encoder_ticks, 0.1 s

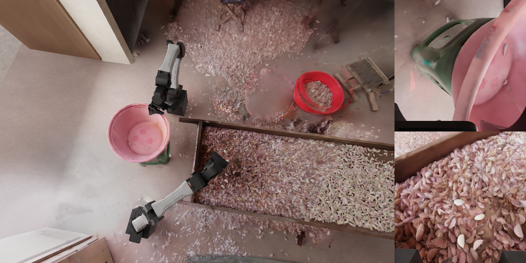R joints 47 128 131 -49 -10 -10, 368 -18 382, 34 62 -71, 87 -49 -1, 31. L joints -92 49 49 -58 8 -78, -74 235 360, -16 -52 -84, -23 -81 54, 59. Camera 299 -158 1476, -6 28 -96, 98 22 0
2580,3504,3536,1490,1933,1935,31,999,2604,2605,1386,2141,1159,59

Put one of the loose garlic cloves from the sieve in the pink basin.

2589,3595,3673,1451,1941,1943,31,1023,2577,2682,1286,2150,1178,59
